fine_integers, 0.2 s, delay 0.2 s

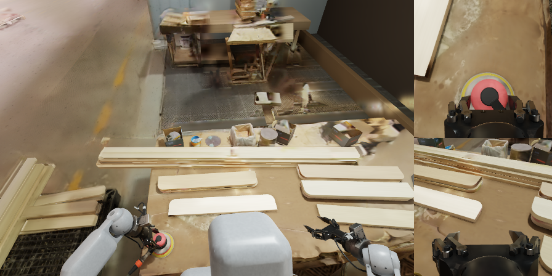R 291 -454 166, 74 30 -60, 36 -93 -1, 88. L 307 276 67, 4 -36 -93, -99 -15 1, 63. Camera -99 48 1164, 70 -4 -71, -8 -100 -2
29055,-45431,16555,-26208,-4829,-12974,8780,30671,27575,6653,21700,-18696,3978,6315

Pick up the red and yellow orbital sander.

29055,-45431,16555,-26208,-4829,-12974,8780,30711,27579,7779,21715,-18726,4065,2214
